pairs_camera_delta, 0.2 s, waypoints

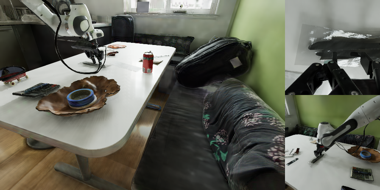R -308 -220 946, 6 70 71, -93 -22 30, 46. Camera 327, 4 -86 -51

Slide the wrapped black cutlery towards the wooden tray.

position x=-1 y=+6 z=+5 rotation rx=+0.7 ry=+0.7 rz=-0.5 grip=-1
